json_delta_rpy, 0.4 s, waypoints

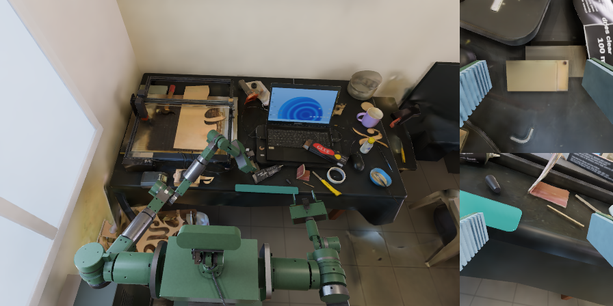R 401 -408 24, 93 -1 -36, 10 -95 29, 86. L 561 -151 45, 18 -50 -85, -93 -36 1, 78. Camera -133 -45 1214, 54 0 -84, 3 -100 2

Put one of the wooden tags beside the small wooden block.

{"right": {"position": {"x": 0.0, "y": 0.0, "z": -0.1}, "rotation": {"roll": -0.1, "pitch": 0.0, "yaw": 0.0}}, "left": {"position": {"x": 0.1, "y": -1.1, "z": -27.6}, "rotation": {"roll": 0.2, "pitch": -0.4, "yaw": -0.1}}}
